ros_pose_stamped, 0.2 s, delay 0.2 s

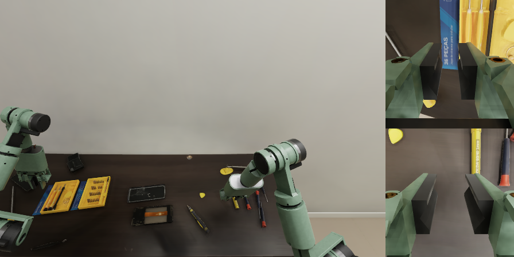R 494 -148 113, 33 4 -94, 9 -100 -1, 25. L 547 615 111, -4 23 -97, 14 -96 -23, 14. Base. Camera 100 2 737, 80 0 -61, 0 -100 1
right_pose: {position: {x: 0.4937, y: -0.1480, z: 0.1132}, orientation: {x: -0.985, y: -0.046, z: -0.169, w: 0.013}}
right_gripper: {position: 0.0249}
left_pose: {position: {x: 0.5472, y: 0.6145, z: 0.1108}, orientation: {x: -0.990, y: -0.074, z: 0.009, w: 0.118}}
left_gripper: {position: 0.0141}
base: {forward: 0.0000, left: 0.0000, turn_left: 0.000}

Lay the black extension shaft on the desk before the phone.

right_pose: {position: {x: 0.4935, y: -0.1480, z: 0.1132}, orientation: {x: -0.985, y: -0.045, z: -0.168, w: 0.013}}
right_gripper: {position: 0.0244}
left_gripper: {position: 0.0139}
base: {forward: 0.0188, left: -0.0077, turn_left: 0.000}
